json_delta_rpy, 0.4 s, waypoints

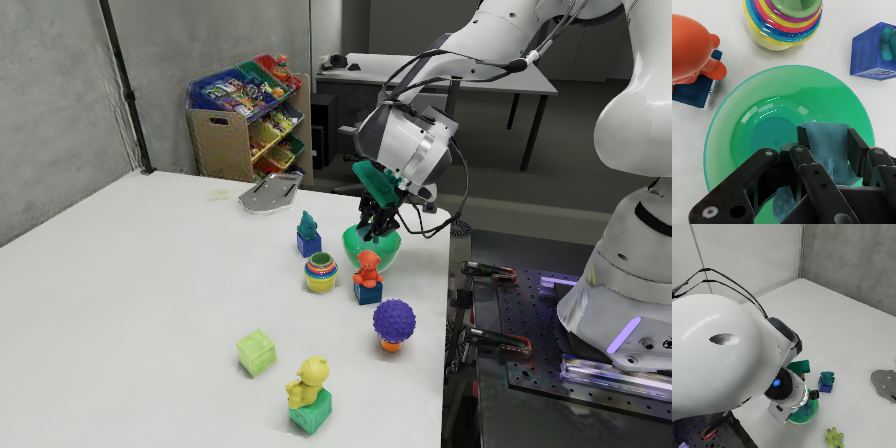R 460 -241 99, 44 4 -90, 65 -71 29, 36. Camera 326 550 640, 21 -81 -54, -97 -26 0

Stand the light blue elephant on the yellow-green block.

{"arm": {"position": {"x": 10.6, "y": 23.5, "z": 25.0}, "rotation": {"roll": -1.3, "pitch": 5.2, "yaw": 5.7}, "grip": 0.01}}
